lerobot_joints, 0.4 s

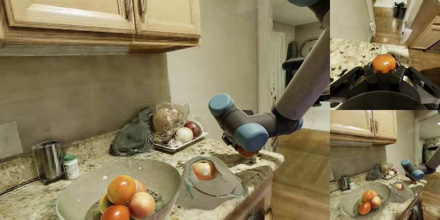R joints -221 -58 112 -167 -126 52, 468 -417 35, -14 -65 -75, -98 18 3, 65. Camera 323 391 359, 52 -83 -18, -85 -51 -9
{"j1.pos": -220.8, "j2.pos": -57.9, "j3.pos": 111.8, "j4.pos": -166.9, "j5.pos": -125.8, "j6.pos": 51.7, "grip.pos": 77}

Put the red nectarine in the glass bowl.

{"j1.pos": -216.8, "j2.pos": -69.5, "j3.pos": 110.4, "j4.pos": -151.3, "j5.pos": -127.3, "j6.pos": 56.1, "grip.pos": 76}
